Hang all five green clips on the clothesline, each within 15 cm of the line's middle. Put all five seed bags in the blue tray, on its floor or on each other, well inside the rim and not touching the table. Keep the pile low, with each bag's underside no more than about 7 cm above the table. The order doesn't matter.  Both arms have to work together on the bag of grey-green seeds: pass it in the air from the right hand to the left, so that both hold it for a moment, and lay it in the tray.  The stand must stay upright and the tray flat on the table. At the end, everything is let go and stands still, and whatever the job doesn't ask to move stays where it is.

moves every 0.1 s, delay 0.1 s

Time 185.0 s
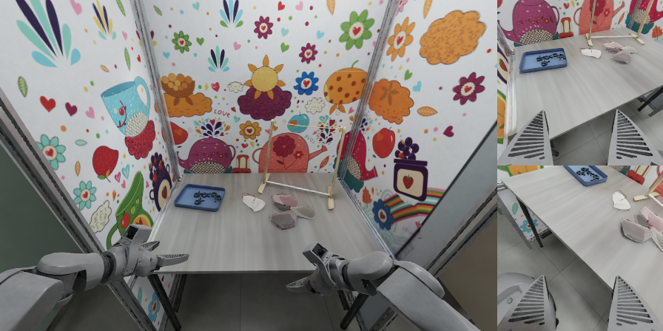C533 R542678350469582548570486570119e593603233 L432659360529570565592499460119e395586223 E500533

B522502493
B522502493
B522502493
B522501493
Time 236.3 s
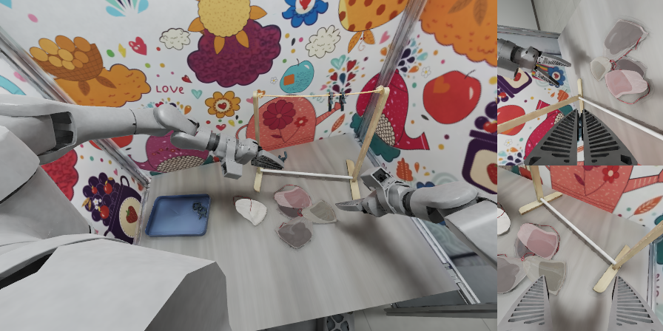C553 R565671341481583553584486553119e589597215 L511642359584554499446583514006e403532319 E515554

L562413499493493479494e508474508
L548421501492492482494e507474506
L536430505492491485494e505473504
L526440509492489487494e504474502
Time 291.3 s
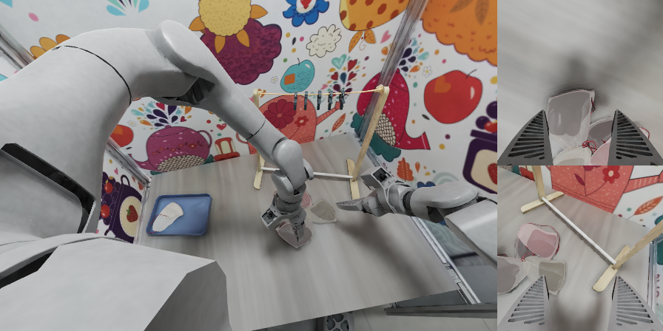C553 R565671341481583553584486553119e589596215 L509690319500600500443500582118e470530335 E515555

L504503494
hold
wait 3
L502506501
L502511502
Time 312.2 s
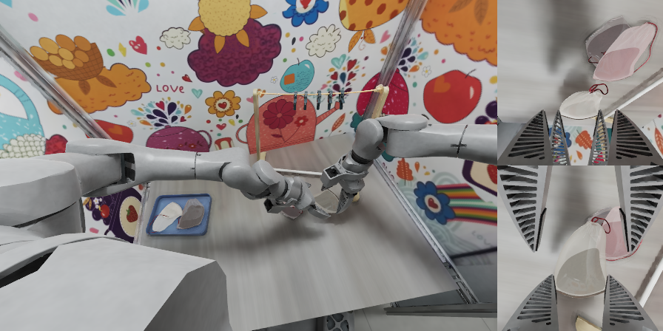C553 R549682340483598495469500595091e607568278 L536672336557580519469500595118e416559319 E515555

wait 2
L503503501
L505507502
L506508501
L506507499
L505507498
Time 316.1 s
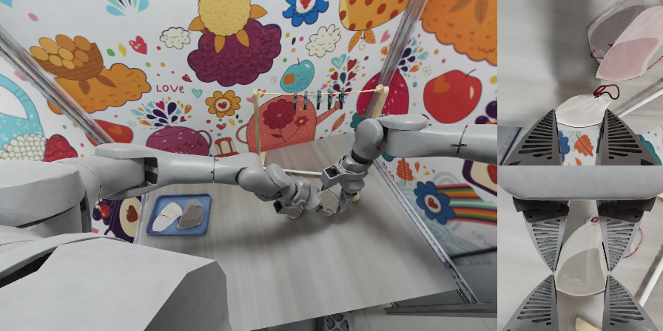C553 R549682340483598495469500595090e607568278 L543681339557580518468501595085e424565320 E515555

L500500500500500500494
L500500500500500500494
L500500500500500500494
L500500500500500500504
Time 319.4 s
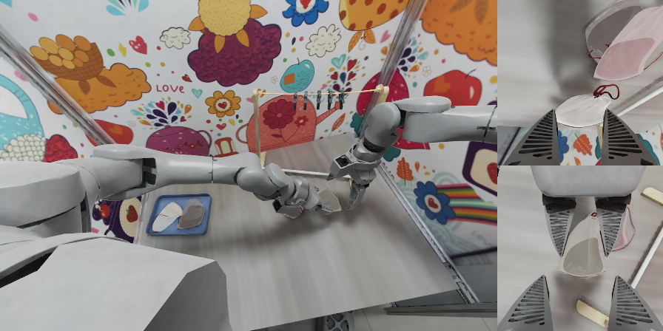C553 R555672342483598495469500595118e612560278 L542680341558579520468500595085e421565318 E515555

L425514501504497507500e450502461
L412516498504498509500e449495458
L416515494504500510500e457490463
L441512491502501509500e474491476
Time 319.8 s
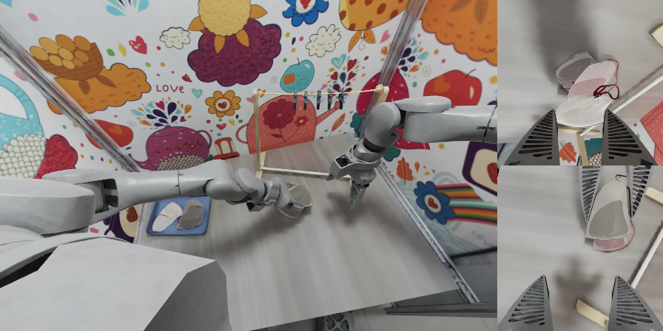C553 R555672342483598495469500595118e612560278 L515681347551581530465488593085e405564306 E515555

L474509489500500505500e490496490
L494504494
hold
hold
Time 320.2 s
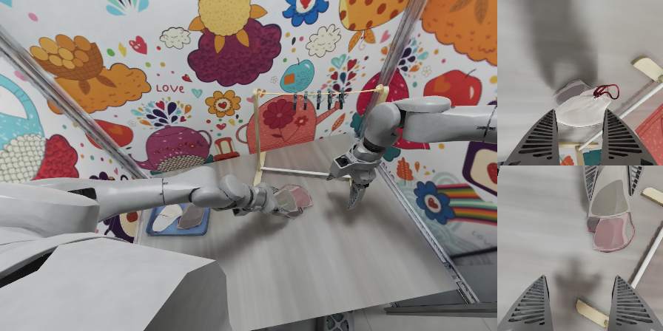C553 R555672342483598495469500595118e612560278 L504684344546583530466485593085e399562301 E515555

hold
hold
L500499502500499499500e499500499
L502498503499495496500e497502495
L503497506498489492500e495505489
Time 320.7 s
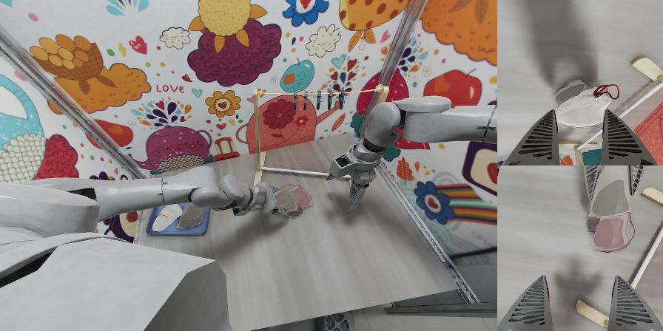C553 R555672342483598495469500595118e612560278 L505683345547582532463486592085e398563299 E515555

L499498509497483490500e493507484
L491499513496478488500e492508479
L479500519496472488500e490508474
L460504523495467489500e488508470
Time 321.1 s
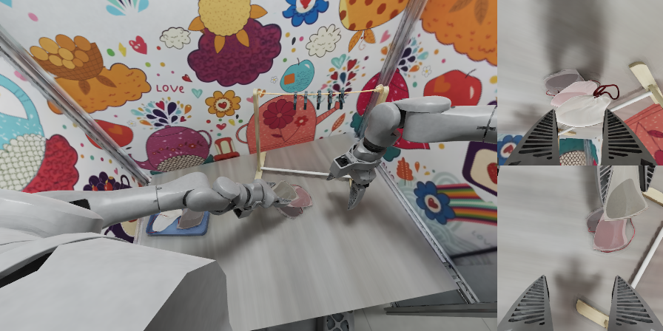C553 R555672342483598495469500595118e612560278 L503680353549576542439496579085e396564294 E515555

L439509524495462490500e487506466
L415515521495458492500e486503465
L394520512494456495500e486499464
L376523501494455498500e486495465
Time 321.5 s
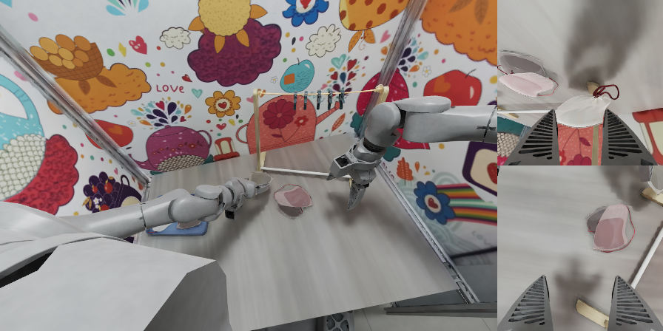C553 R555672342483598495469500595118e612560278 L475681367530573562406510533085e390566281 E515555

L365525484493455501500e487493466
L362522470493457503500e487490468
L369518457493461504500e489489472
L383513449494465505500e490488476
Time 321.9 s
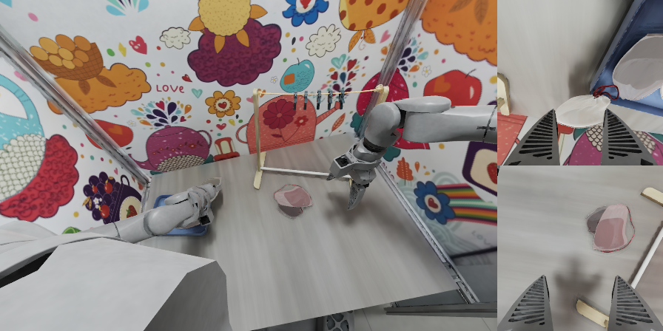C553 R555672342483598495469500595118e612560278 L422687364489578562405510470085e385562269 E515555

L403509449495471506500e493490481
L428504458496479505500e495492486
L457501473497487503500e496494491
L482502487498495501500e498497496
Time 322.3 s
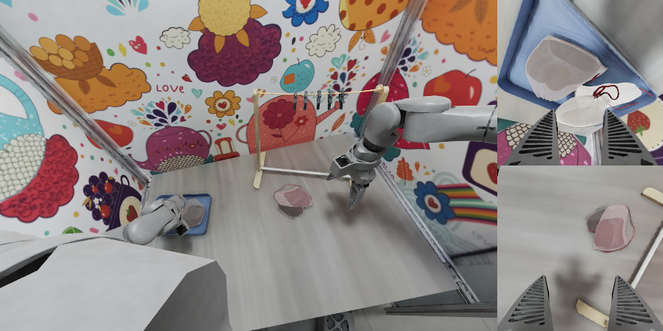C553 R555672342483598495469500595118e612560278 L387689347463580548422501438085e382559262 E515555

L494501496
L498501499
hold
hold
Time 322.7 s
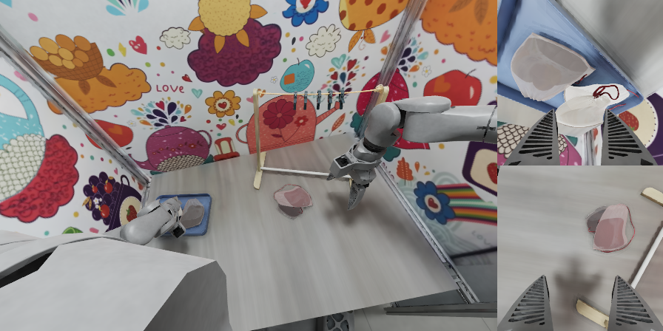C553 R555672342483598495469500595118e612560278 L383689345461580546424500435085e382558262 E515555

hold
hold
L501506501
L500512501
L500511503
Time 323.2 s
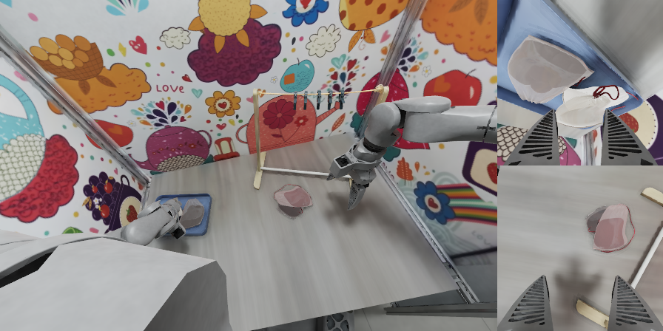C553 R555672342483598495469500595118e612560278 L383691344461580545424500435085e382559261 E515555

L500511505502500500500
L500512505
L500511504
L501505505
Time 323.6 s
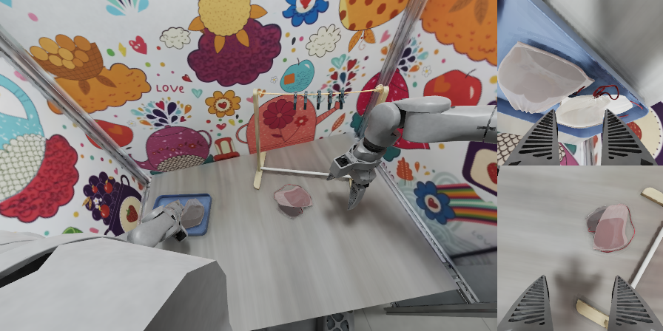C553 R555672342483598495469500595118e612560278 L383697344461580546424500435085e384563261 E515555

L501501504
L501499504501500500516
L501499503501500500516
L501499502500500500511
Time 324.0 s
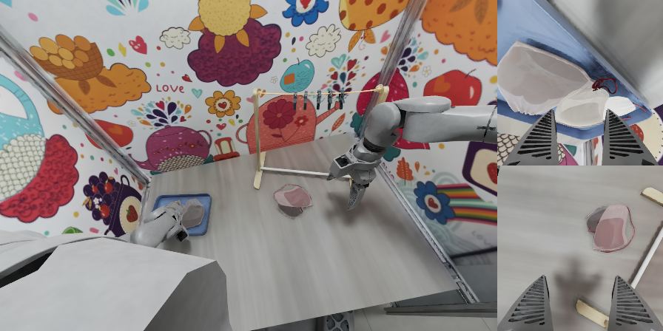C553 R555672342483598495469500595118e612560278 L383698345461580546424501435094e385565261 E515555

L500498502
hold
hold
hold
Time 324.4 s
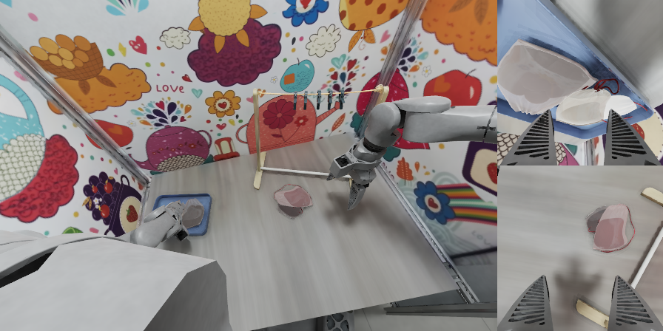C553 R555672342483598495469500595118e612560278 L383698346461580546424501435099e385565261 E515555

L502495497
L504490494
L504490490
L504490489
L504489489
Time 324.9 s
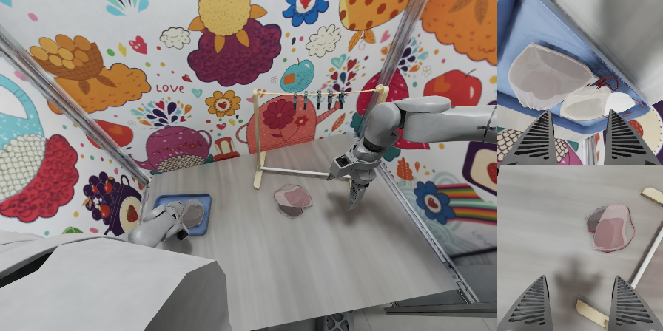C553 R555672342483598495469500595118e612560278 L386694345462580547424501435099e384562261 E515555

L503489489
L501493491
L499492493500500500520
L498488496500500500520
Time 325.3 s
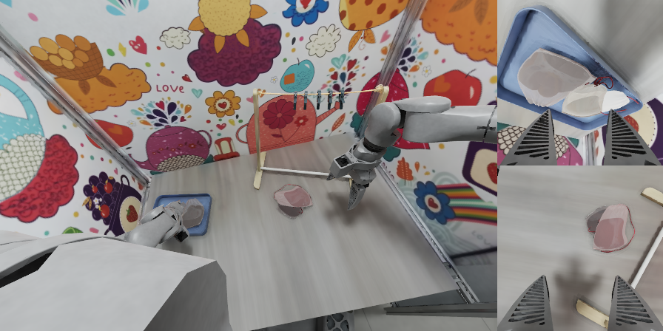C553 R555672342483598495469500595118e612560278 L387689342462580547424502435104e382559260 E515555

L498487495499500500511
L498491495
L498497494
L498500496
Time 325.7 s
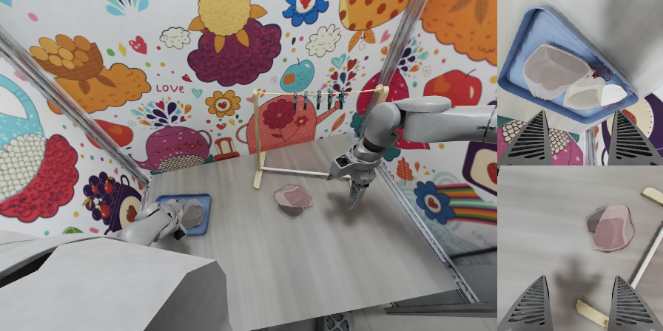C553 R555672342483598495469500595118e612560278 L387685342462580547423502436118e381555260 E515555

L498501497
L498501497
L498500498
L498500498
L498500498
hold
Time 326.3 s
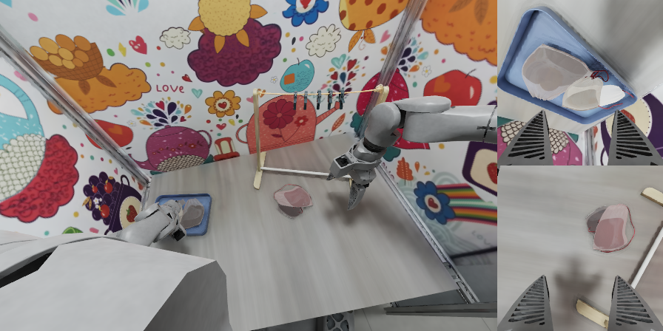C553 R555672342483598495469500595118e612560278 L387685342462580547424501436118e381555260 E515555

hold
hold
hold
R509503496502497496500e504496498
R529506488505492488500e512487495
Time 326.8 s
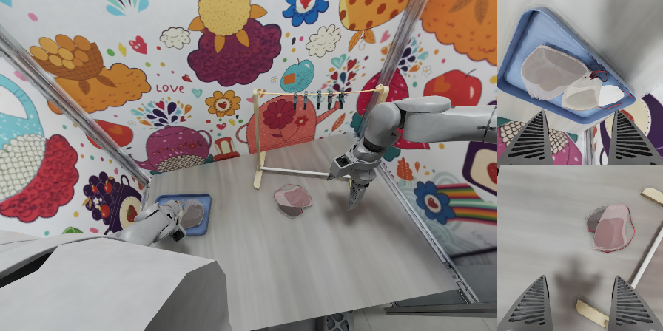C553 R555673342484599495468500595118e613560278 L387685341462580547424501435118e380555260 E515555

R541504485508489484500e517479493
R531497491508491488500e515481493
R514494501505496495500e507490497
R504496504
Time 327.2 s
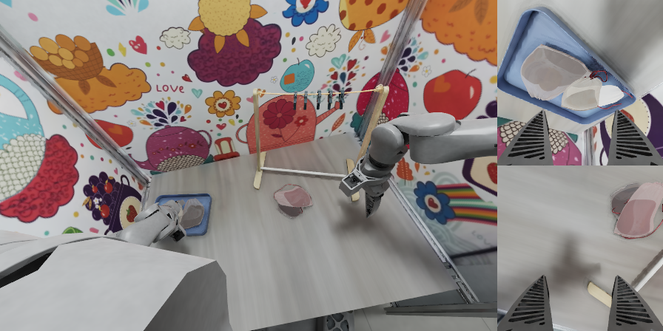C553 R567675335501600502456499590118e617554276 L387685341462580547424501435118e380555260 E515555

R502499503
hold
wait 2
L506499505501497498500e502505500
L520494517504488491500e505513501
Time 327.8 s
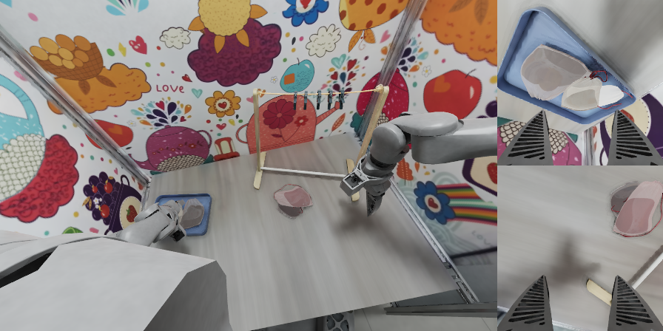C553 R568674336502600503456498590118e618554275 L387685341462580546424501435118e381556260 E515555

L543487534508479482500e509522503
L567479547510474474500e514530507
L588472554509473468500e518534513
L601464555507476465500e521535519
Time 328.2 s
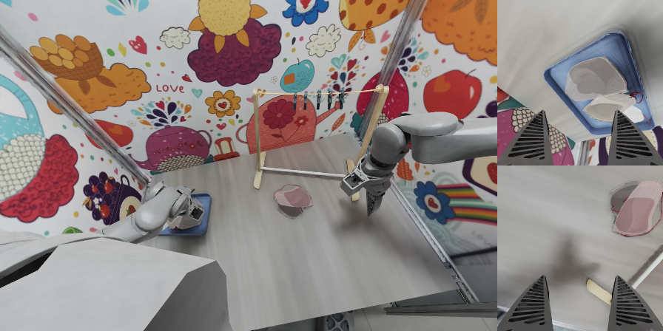C553 R568674336502600503456498590118e618554275 L407681351472586542451524416118e385564262 E515555

L604457551505481466500e522531522
L591458540503488472500e520525521
L560469527502494482500e514515515
L526484514501498492500e507507508
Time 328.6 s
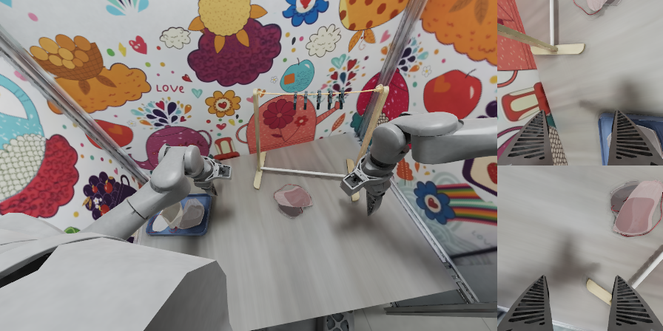C553 R568674336502600503456498590118e618554275 L443667367500591541487540410118e392575268 E515555

L507495506
L502498503
L502499502
L502499502
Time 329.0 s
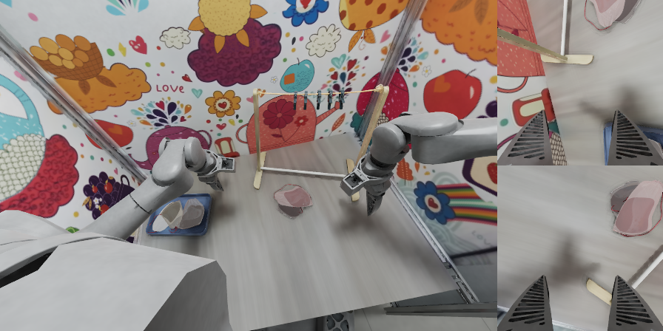C553 R568674336502600503456498590118e618554275 L447664369503591541490541410118e393576270 E515555

L502499502
hold
hold
L508507499499498497500e505505502
L530524498495492490500e517517509
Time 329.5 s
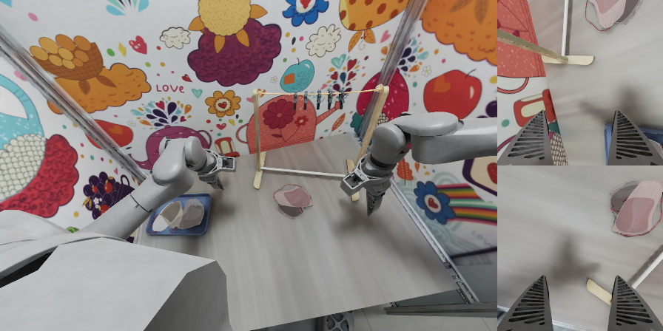C553 R568674336502600503456498590118e618554275 L448665369504591541490541409118e395577271 E515555

L562541498491485482500e534530520
L593546500488482478500e550535531
L616540496486483478500e563532541
L625527492485486482500e569524546
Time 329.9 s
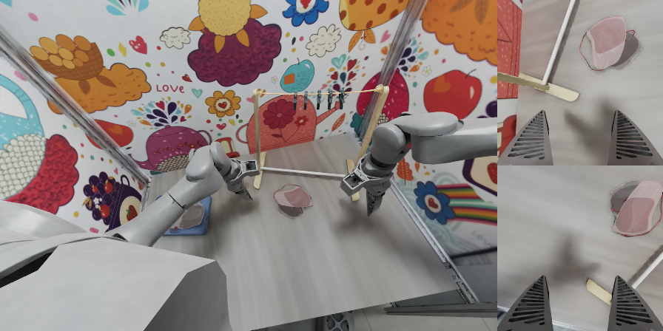C553 R568674336502600503456498590118e618554275 L478684362521594526515523404118e409587279 E515555

L615514488487490488500e569513545
L592502490491495494500e558503538
L555497496495497498500e538498525
L521495505e516498512
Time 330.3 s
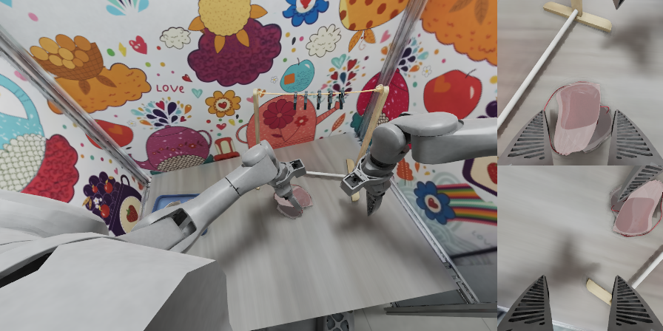C553 R568674336502600503456498590118e618554275 L520691353533594510527501404118e432593293 E515555

L503498506
L498500504
L498501503
L498501503
L498500503
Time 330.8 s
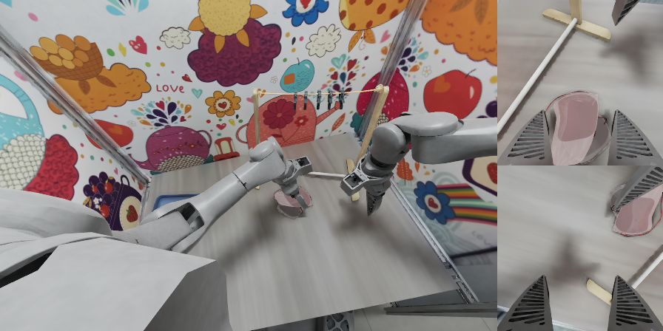C553 R568674336502600503456498590118e618554275 L523690353533594510528500404118e436592296 E515555

hold
hold
hold
L502505502
L504511503500501500500
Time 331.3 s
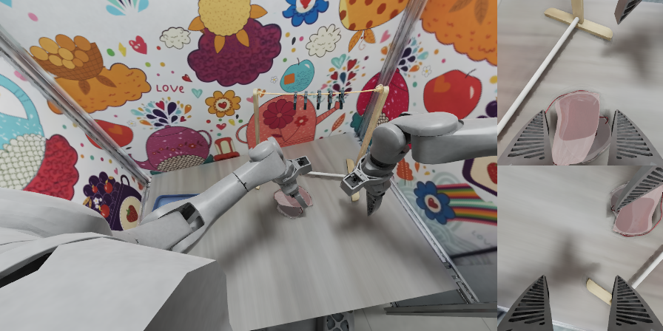C553 R568674336502600503456498590118e618554275 L523690354532594510529501404118e436592296 E515555

L506514503
L506513503500502499500
L505508502
L504508502
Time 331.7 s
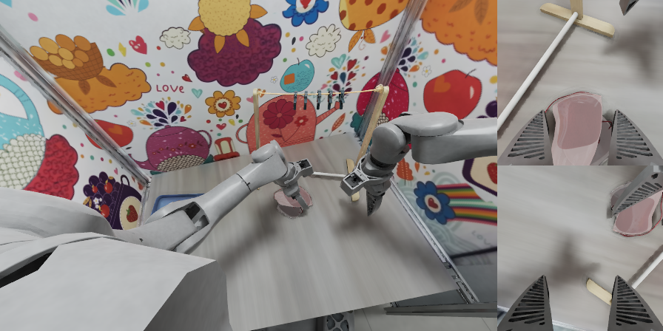C553 R568674336502600503456498590118e618554275 L524695355533594510527500404118e439593296 E515555

L505511502
L505513502
L506512502
L506511502
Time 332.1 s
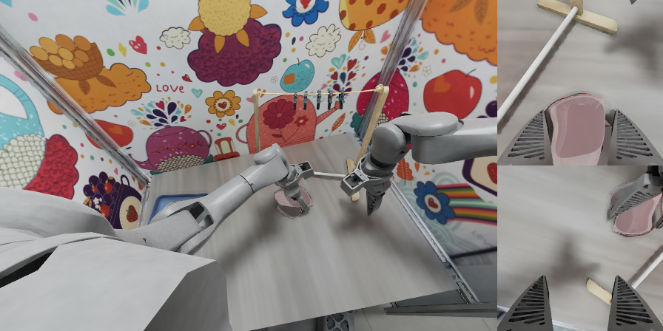C553 R568674336502600503456498590118e618554275 L526700355533594510527500404118e441593297 E515555

L504506502
L502501501
L501500501501500500494
L500500501501500500494
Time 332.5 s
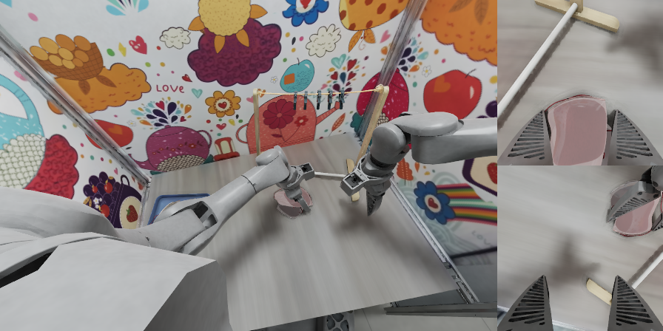C553 R568674336502600503456498590118e618554275 L527702356533594510527500404117e443593297 E515555

L500500500500500500488
L499501499500500500488
L499501499500500500488
L500501499500500500488
